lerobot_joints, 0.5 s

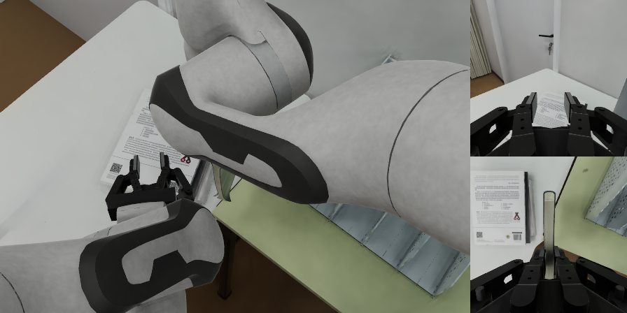R joints 29 -2 -4 -124 -6 127 6, 503 -33 315, 11 -5 -99, -37 -93 0, 9. L joints -28 -12 1 -162 141 131 154, 465 100 260, 96 3 -28, 3 -100 0, 35. Camera 50 4 985, 50 -5 -87, -11 -99 0
{"right_j1.pos": 28.7, "right_j2.pos": -1.7, "right_j3.pos": -3.6, "right_j4.pos": -124.4, "right_j5.pos": -6.5, "right_j6.pos": 126.8, "right_j7.pos": 5.7, "right_grip.pos": 11, "left_j1.pos": -28.3, "left_j2.pos": -11.8, "left_j3.pos": 0.8, "left_j4.pos": -162.5, "left_j5.pos": 141.2, "left_j6.pos": 130.7, "left_j7.pos": 153.7, "left_grip.pos": 41}

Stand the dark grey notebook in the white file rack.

{"right_j1.pos": 26.8, "right_j2.pos": -13.2, "right_j3.pos": -4.8, "right_j4.pos": -136.3, "right_j5.pos": -3.9, "right_j6.pos": 125.5, "right_j7.pos": 13.3, "right_grip.pos": 0, "left_j1.pos": -27.8, "left_j2.pos": -13.6, "left_j3.pos": -0.1, "left_j4.pos": -164.0, "left_j5.pos": 141.2, "left_j6.pos": 130.4, "left_j7.pos": 153.6, "left_grip.pos": 41}
